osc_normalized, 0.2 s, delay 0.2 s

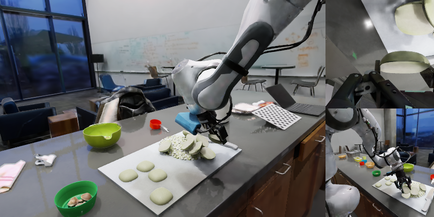R 447 -131 104, -13 -50 -86, 94 -34 5, 64. Camera 51 507 429, 73 -64 -26, -67 -74 -4

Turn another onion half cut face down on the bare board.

[0.000, 0.002, -0.003, -0.004, 0.006, -0.001, -0.09]
